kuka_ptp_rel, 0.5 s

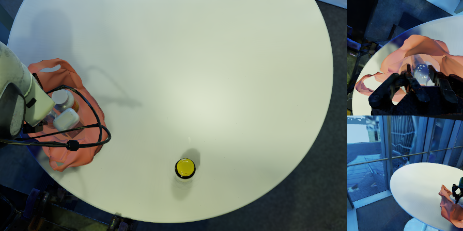R joints 16 2 4 -153 5 153 81, 396 138 106, 0 0 -100, 90 43 0, 44. Camera 260 -244 1025, 25 9 -96, 35 -94 0

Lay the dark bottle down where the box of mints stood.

PTP_REL {A1 -0.25, A2 0.07, A3 0.29, A4 0.09, A5 -0.03, A6 0.03, A7 0.08}
GRIP(43.5)
